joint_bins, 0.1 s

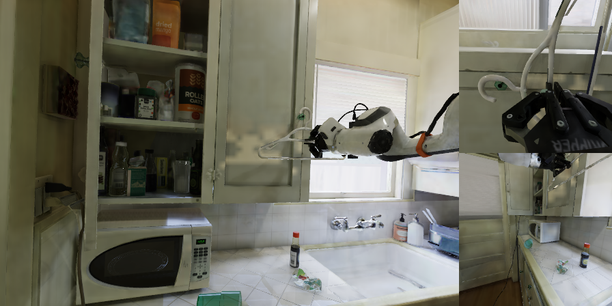R joints 78 -21 -93 -90 -151 174 40, 705 -283 608, 95 -32 3, 3 -2 -100, 6. Camera 104 509 558, 83 -55 -1, -55 -83 4

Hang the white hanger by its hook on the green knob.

139 126 118 133 132 128 123 0
